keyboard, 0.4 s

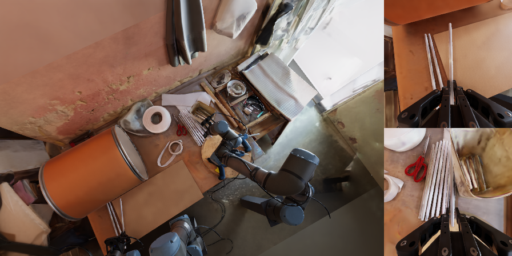R 120 1341 382, -18 96 20, 73 0 68, 19. L -430 1343 -292, -9 90 42, 98 0 21, 10. Camera 1400, 0 96 29, 100 0 0

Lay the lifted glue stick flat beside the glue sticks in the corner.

R> f2 w1 x1 L> a57 f13 s21 q9 x10
